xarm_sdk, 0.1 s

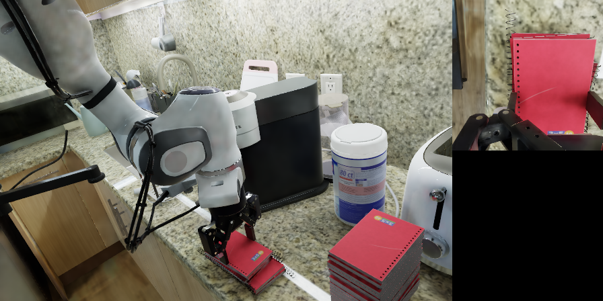R 539 79 43, 0 0 -100, 100 9 0, 76. Camera 302 -333 498, 48 76 -43, 77 -60 -20
arm.set_servo_cartesian([539.2, 79.0, 42.6, -179.8, 0.3, 95.1])
arm.set_gripper_position(731)

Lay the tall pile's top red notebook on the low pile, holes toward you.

arm.set_servo_cartesian([538.3, 79.4, 65.0, -180.1, -0.1, 97.9])
arm.set_gripper_position(850)
